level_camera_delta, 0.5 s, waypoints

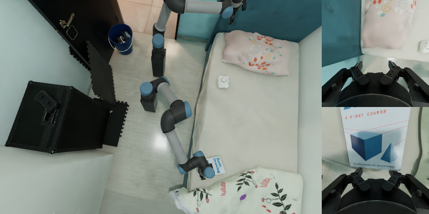R 337 1396 -240, -1 99 -11, 19 -11 -98, 85. L 624 1099 1078, 18 98 1, -12 3 -99, 85. Camera 1881, 0 97 23, 100 0 0

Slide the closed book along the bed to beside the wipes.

R537502503500488500501 L500500500500500500501
